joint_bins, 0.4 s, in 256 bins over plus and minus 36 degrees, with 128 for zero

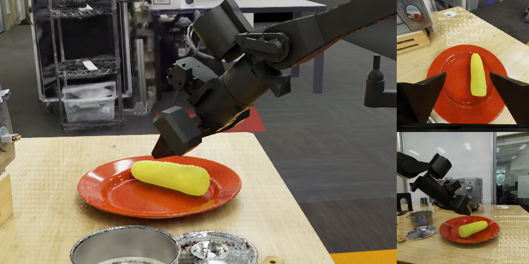R joints -35 116 90 -17 -1 -2, 459 -321 95, 61 -42 -68, -55 -84 3, 86. Camera 448 501 360, -3 -96 -29, -100 3 0

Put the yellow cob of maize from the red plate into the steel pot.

119 139 129 137 129 128 255
